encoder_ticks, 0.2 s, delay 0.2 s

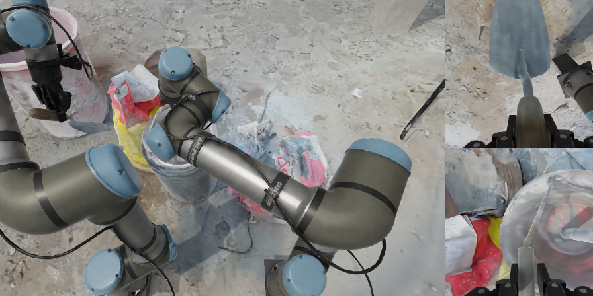R joints -32 -95 -87 -65 78 108, 496 132 572, 39 19 -90, -72 -55 -42, 22. L joints -59 -97 -68 -126 107 53, 399 461 613, -42 6 -90, -40 -91 13, 30. Camera -97 -43 1245, 54 0 -84, 3 -100 1
1679,963,1059,1313,2936,3280,22,1371,949,1270,619,3268,2649,30

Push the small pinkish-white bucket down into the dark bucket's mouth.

1720,1126,816,1467,2904,3277,23,1371,949,1270,619,3268,2649,0
